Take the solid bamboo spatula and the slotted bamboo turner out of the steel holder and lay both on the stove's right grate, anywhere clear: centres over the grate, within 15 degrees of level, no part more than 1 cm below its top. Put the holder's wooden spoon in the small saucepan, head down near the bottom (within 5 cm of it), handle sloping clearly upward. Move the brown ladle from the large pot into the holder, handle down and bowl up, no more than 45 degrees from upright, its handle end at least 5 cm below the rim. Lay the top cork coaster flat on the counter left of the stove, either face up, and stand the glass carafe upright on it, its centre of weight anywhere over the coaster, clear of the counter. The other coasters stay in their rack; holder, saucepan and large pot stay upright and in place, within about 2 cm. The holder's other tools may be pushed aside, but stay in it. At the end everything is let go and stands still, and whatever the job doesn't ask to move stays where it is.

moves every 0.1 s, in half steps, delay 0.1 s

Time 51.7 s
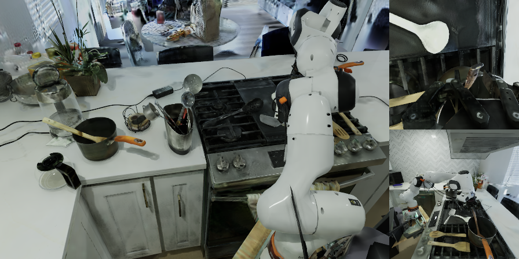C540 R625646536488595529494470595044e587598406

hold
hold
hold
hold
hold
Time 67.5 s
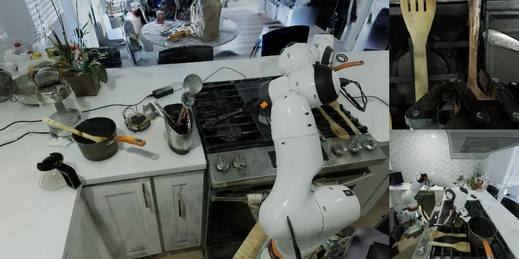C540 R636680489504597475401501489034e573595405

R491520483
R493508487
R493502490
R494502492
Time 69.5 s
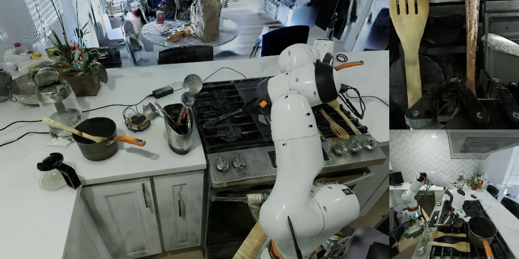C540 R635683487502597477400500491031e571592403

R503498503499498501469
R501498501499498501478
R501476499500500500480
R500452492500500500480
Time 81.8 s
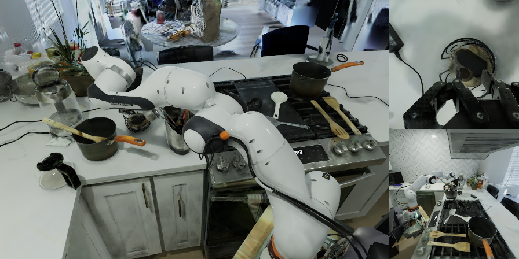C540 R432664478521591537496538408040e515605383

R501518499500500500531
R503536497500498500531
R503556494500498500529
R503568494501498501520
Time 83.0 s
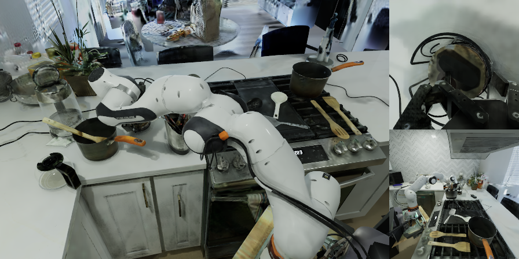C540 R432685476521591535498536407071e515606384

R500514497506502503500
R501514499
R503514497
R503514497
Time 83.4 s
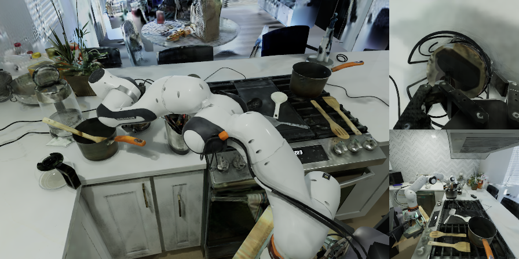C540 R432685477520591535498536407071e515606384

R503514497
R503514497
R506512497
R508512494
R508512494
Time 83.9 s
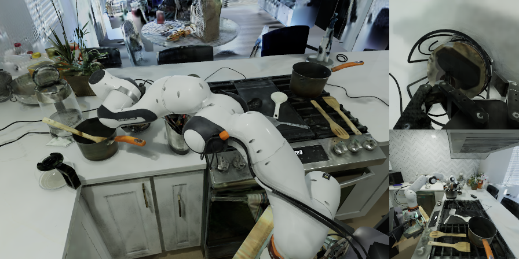C540 R431685477519591537496538408071e515605383

R508512494
R508512494
R510512496
R510512496
R508512488498500496460
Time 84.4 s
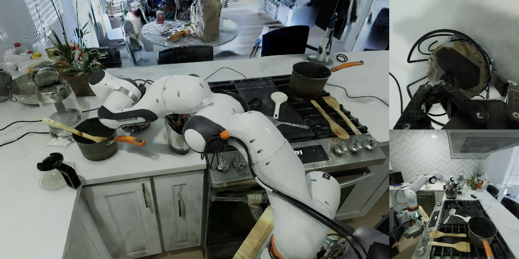C540 R431685477518591537496539408071e516605383

R508512480498500496460
R508496486498500496460
R510484487497500497460
R510468490497502497460
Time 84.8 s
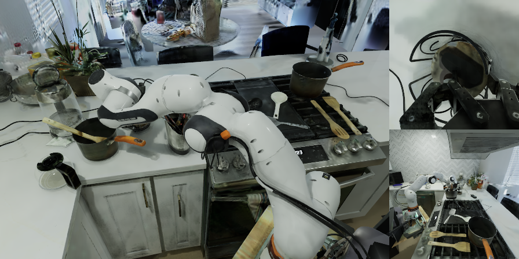C540 R431683477518590539497540408043e516604383

R511454491496502496460
R511442488494502494466
R510430490494500494471
R505420486493498496476
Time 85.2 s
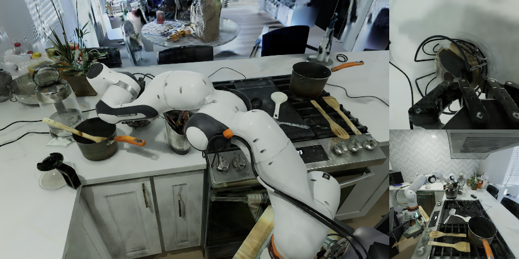C540 R432675477519590540495541409020e517601382

R501414482493498496480
R498404476503496497482
R494396472513492495485
R495388468521490495487
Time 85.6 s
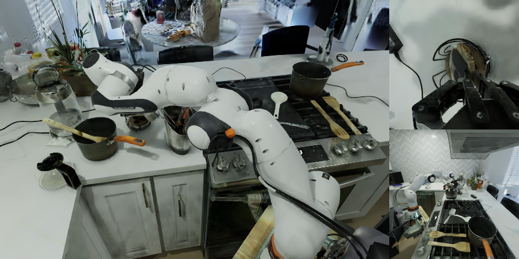C540 R431664476519589542496543410011e518598379

R505382466527492492489
R511410474521496492489
R514442483513498495489
R517470494506500497490
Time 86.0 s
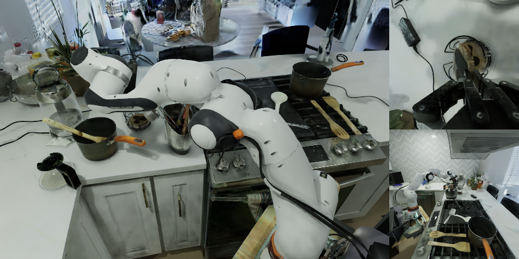C540 R430651472519584551500552415011e519593375

R516482501
R510484504
R506482503
R503482500
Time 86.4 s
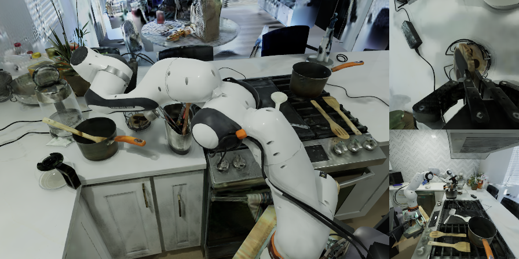C540 R431651472520583551500552415011e520591374

R501484499
R500490497
R500498497
hold
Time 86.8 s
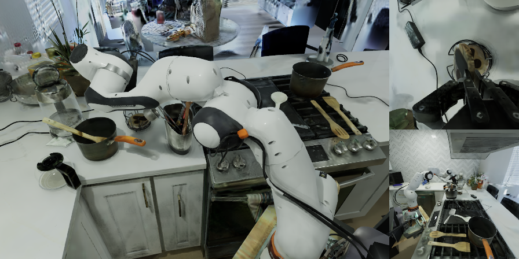C540 R431649472520583552500553415011e520590373

hold
hold
hold
hold
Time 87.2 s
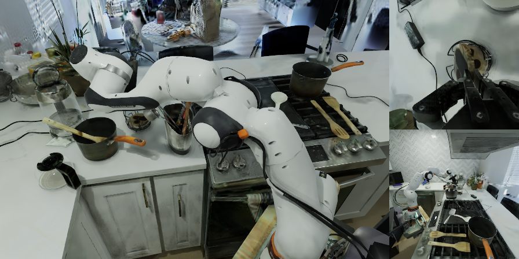C540 R432649472520583552501553415011e520589372

hold
R482478469506496503490
R465458439510490504490
R450440408514486505490
R446430391514484505490
R450432381514482508490
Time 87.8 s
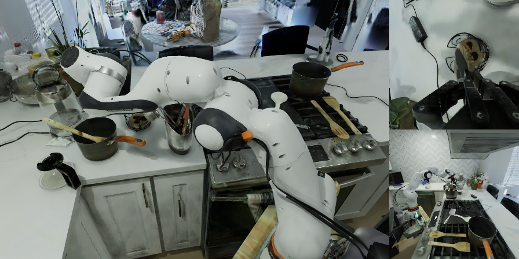C540 R424642462516580559504559419011e521586368

R456438378513480507490
R463454374513478507490
R470468369510478507490
R477486359510476507490
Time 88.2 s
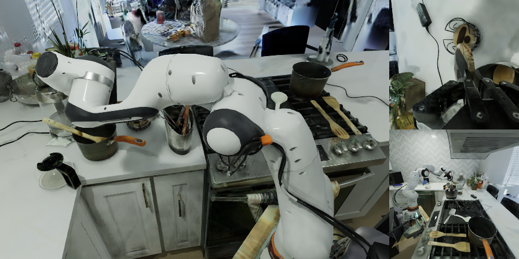C540 R416633443507575566510565425011e525579358

R482496350510474507490
R485504342510472507490
R488506333509470505490
R489506332509470505490
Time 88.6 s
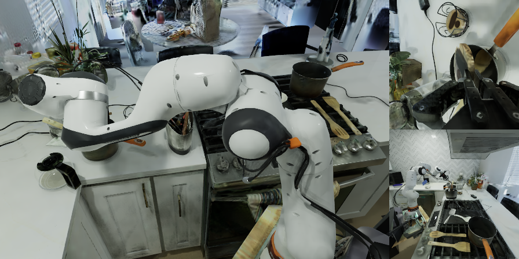C540 R411633419495572570518569430011e531573351

R488504333510470507490
R485508339510470507490
R481510346510468507490
R471524362510464510490
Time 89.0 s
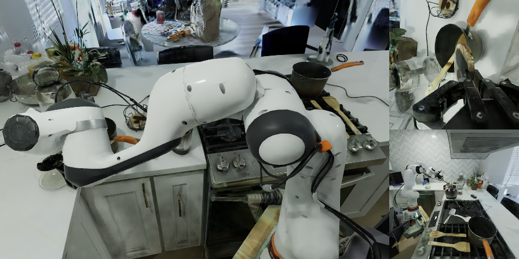C540 R408635393482567572527573438011e537569344

R463534376510460510490
R452552399510456512490
R443566415509452514490
R432584435507448515490
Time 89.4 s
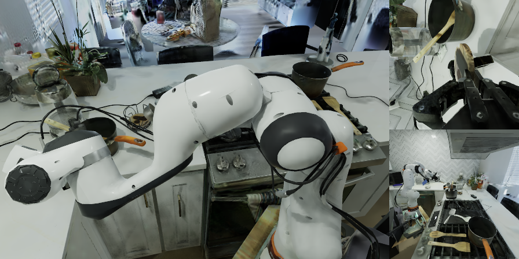C540 R401642374462561569535579449011e538568342

R422598448506444517490
R413612461506442517490
R406620468506440517490
R412612479503450514490
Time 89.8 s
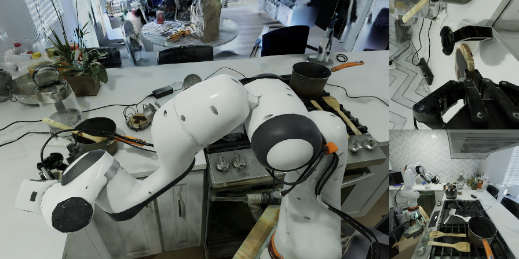C540 R391657365437553556541585466011e534571343

R418600485503460511490
R422582495500476508490
R424570499500486508490
R431560503499492507490
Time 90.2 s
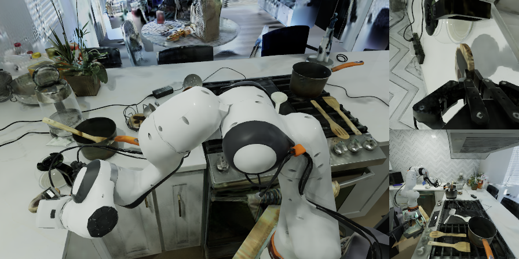C540 R385674363427550546544586475011e525577346

R438552507497496506490
R446542507497498506490
R455532507
R462516508
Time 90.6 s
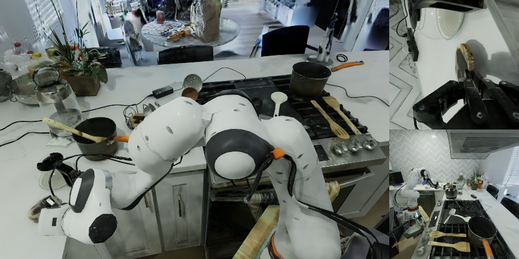C540 R381683363426550544544587476011e519581347

R465504508
R470502508
R473502508
R473502508
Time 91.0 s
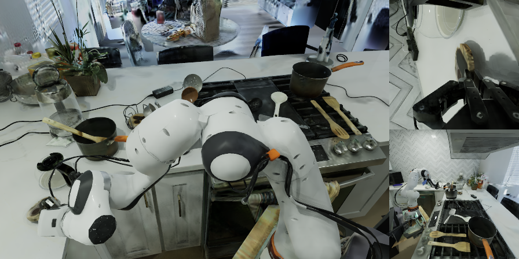C540 R380683363425549544543587476011e517583347

R475502506
R478502506
R483502506
R490502502
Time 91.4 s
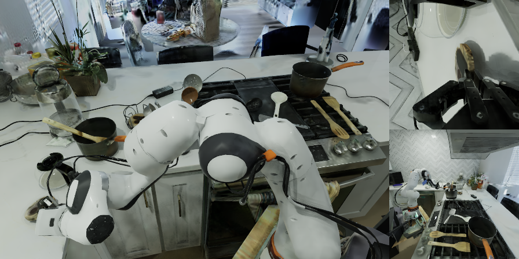C540 R377683364425549544542587475011e516584347

hold
hold
R504500498
R504500498
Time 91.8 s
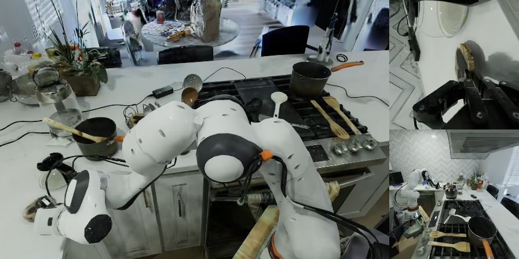C540 R376683364424548544541588475011e515585348

R504502498
R504502498
R504502498
R504502498
R504502498
R504502498
R507502498501500499515
R507502498501500499515
R515500493501500499515
R520494491500500500508
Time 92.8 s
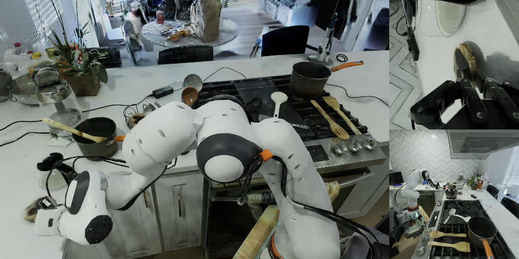C540 R377685364425549544543587475026e515585348

R527478487
R534466485
R538438486
R541414486
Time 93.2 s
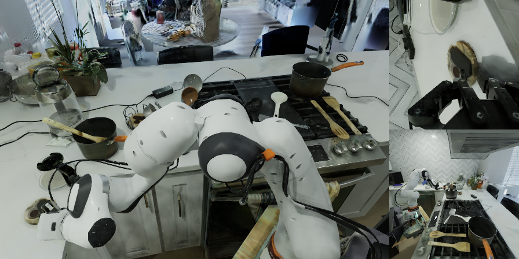C540 R380685361425551543544586475026e518583347

R542394493499508504500
R545384499493514504500
R547398512479526502500
R546416524469534501500
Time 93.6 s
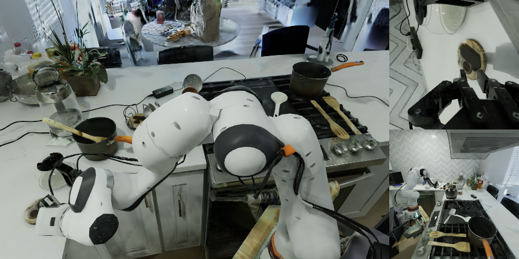C540 R384672359426550544539586468026e524577346

R545434534458544501500
R542448543449548501500
R539452546445552503500
R536454546445552503500
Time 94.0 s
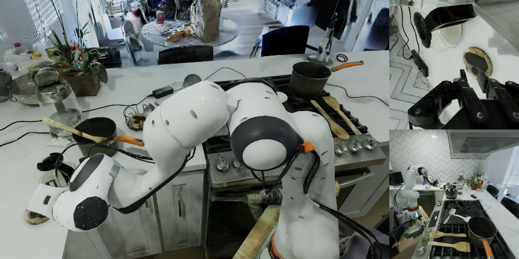C540 R389665365437561548526575439026e531573346

R536452543444552504500
R536452543444552504500
R538450542444552504500
R539450543443552501500
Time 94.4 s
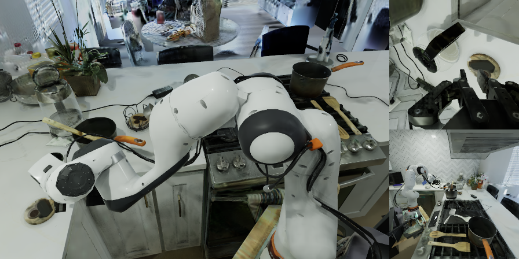C540 R393661371448574543503552415026e535570347

R535452542445550503500
R529454542448550503500
R513462551448548503500
R496468560451546503500
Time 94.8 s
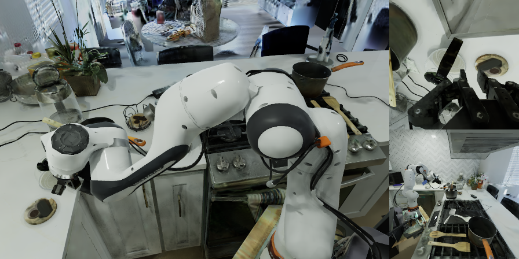C540 R398656378458584534476526406026e538569349

R480476567451542503500
R468482571452540504500
R464490549466526504500
R467492526479512502500
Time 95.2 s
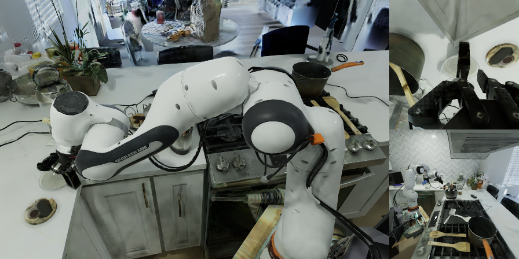C540 R398654389462590523455504411026e537570352

R473494505489502500500
R480490492492498500500
R484486493494496500500
R487484496
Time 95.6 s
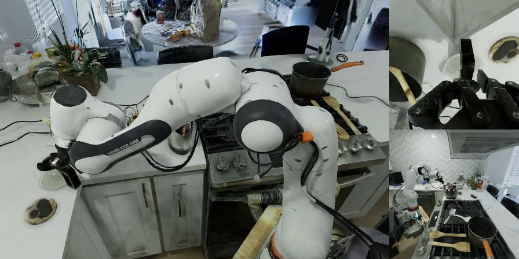C540 R396655390463590521453501412026e534572354

R492486500
R493494502
hold
R499504501
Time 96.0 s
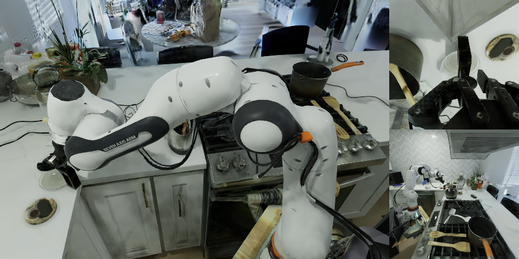C540 R394653389462591519454500411026e534572354

hold
hold
hold
hold
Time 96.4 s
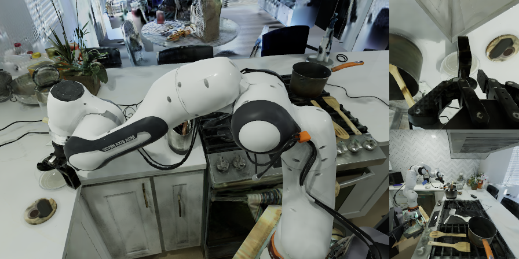C540 R394654390462591519455500411026e533572354

hold
R493516504500500500528
R486536509500500500528
R479554513500498500525
R472564518501498501517
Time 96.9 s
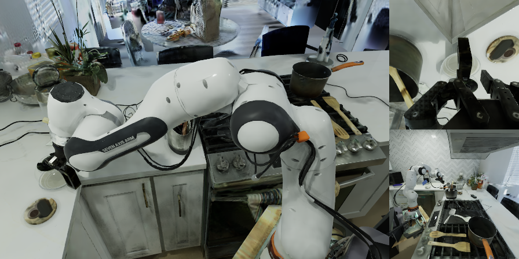C540 R394657390464591518455500411046e532573355

R469562521503498503508
R468556522
R471546522504498504500
R472538520506498503500
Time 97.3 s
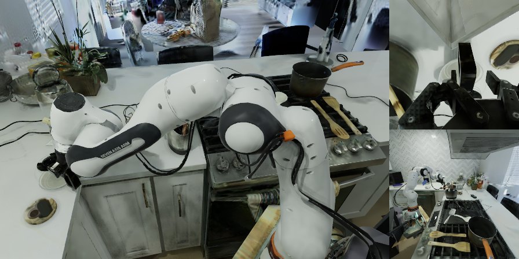C540 R391666391463592516455498411054e528577357

R475532518507498504500
R476530516507498504500
R482520513507498504500
R486512512507498501500
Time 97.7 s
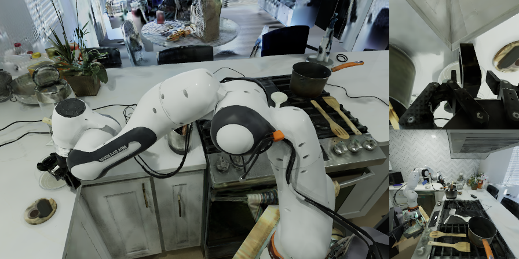C540 R389671393463592516455497411054e525579359

R489502509507498501500
R492498509509498503500
R493498507507500501500
R495500509507500501500
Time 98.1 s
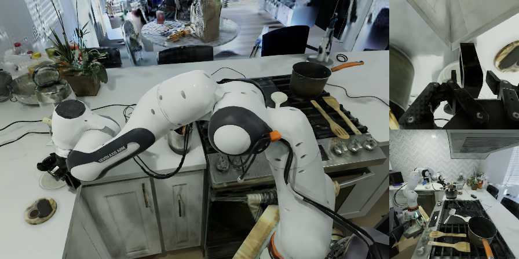C540 R388671393463591516456498410054e524580359

R494500506
R494502503
R497502500
hold
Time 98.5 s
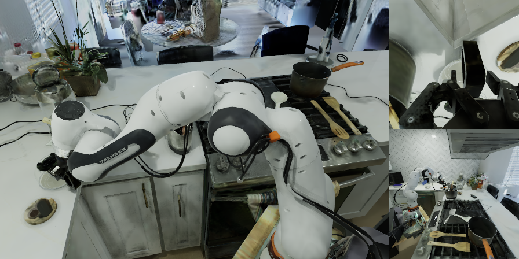C540 R388672394462591518457500410054e524580359

hold
hold
R500498500500500500460
R500498500500500500460
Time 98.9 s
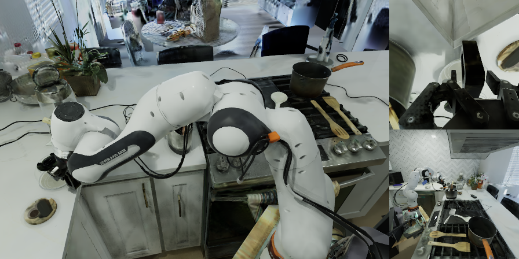C540 R387672394462591519456500410052e523580359

R500498500500500500460
R500498500500500500460
R501498499500500500467
R501498499500500500472
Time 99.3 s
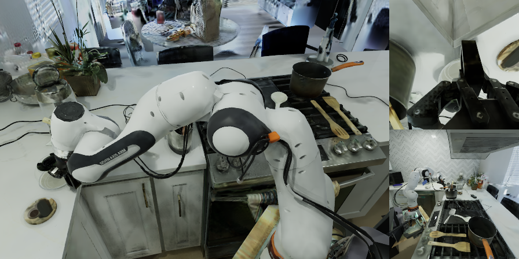C540 R387672394462591519456500410028e523580359

R501490499500500500472
R501480499500500500472
R501464499
R501448499
R504432498
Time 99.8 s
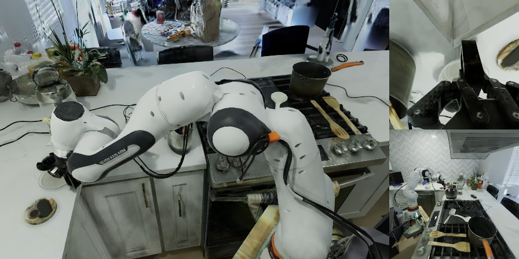C540 R387670394462590519456500410028e524580359

R506422497
R508436494
R510454490
R511472488
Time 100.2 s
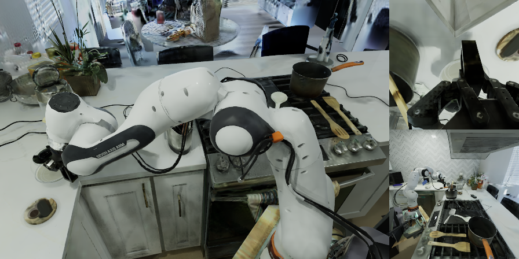C540 R386663395461590521455501411028e525579358

R511482488
R508486488
R507490493
R506494497
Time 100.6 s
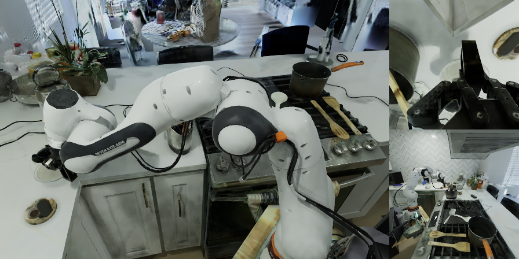C540 R387661394462591519455500411028e526578358

R504498501
R503502503
R503502503
hold
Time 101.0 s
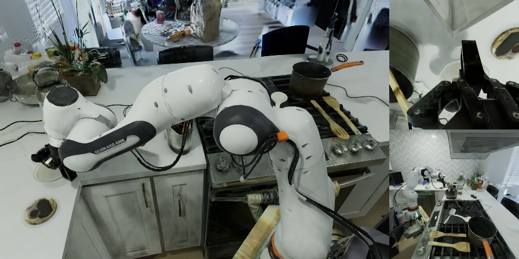C540 R387660394462591519456500410028e526578358

hold
hold
hold
hold
hold
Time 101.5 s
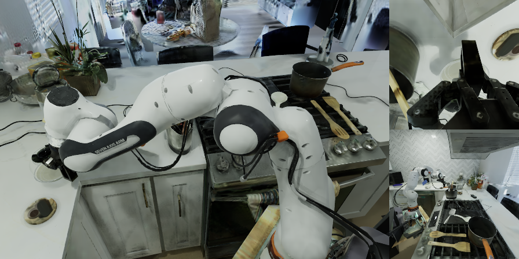C540 R387660394462591519456500410028e526578357

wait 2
R494500472
R487500441
R482502414
R479502400
R481502401
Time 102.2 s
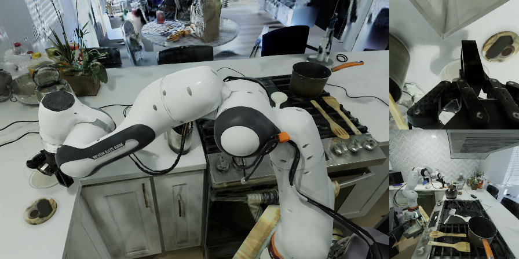C540 R385661383462591516458498409028e525578355

R482502408506504500490
R485508423506506500490
R486514434506506500490
R487522449506506500490
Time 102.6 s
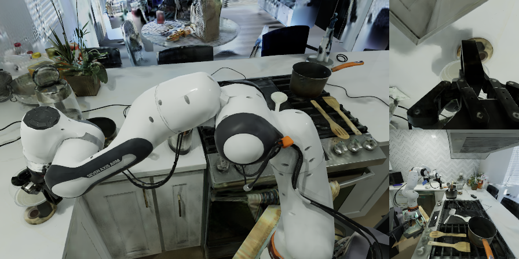C540 R383661368461591515458498409028e524578351

R488530461506506500490
R488536478506506500490
R486538489506506500490
R484536499507506501490
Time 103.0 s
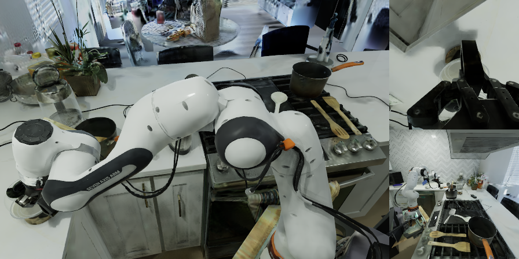C540 R383665361463591515458498409028e523578350

R482534505506506503490
R482524508506506503490
R482516508506504506490
R482510508506504506490
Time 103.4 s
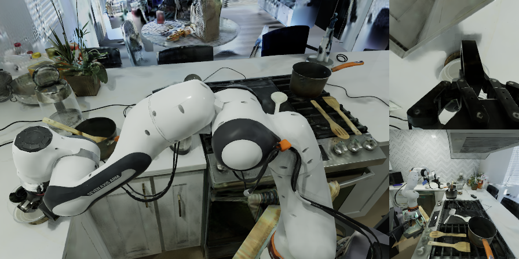C540 R383668361464592516458499409028e522579350

R482508508506504506490
R483508506506504506490
R483508506506504503490
R485508505504504504490
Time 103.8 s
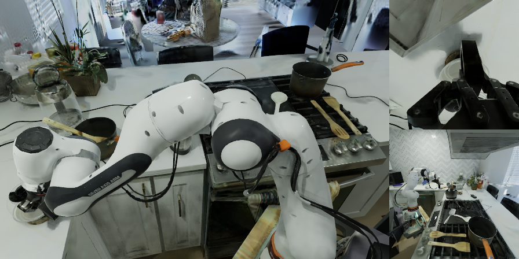C540 R382669361463591517457499410028e522579349

R487506502
R490504502
R493502502
R496502502
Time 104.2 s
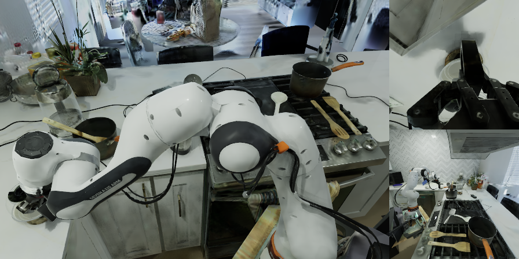C540 R381669361461590519456500410028e521580349

R497502503
hold
hold
hold
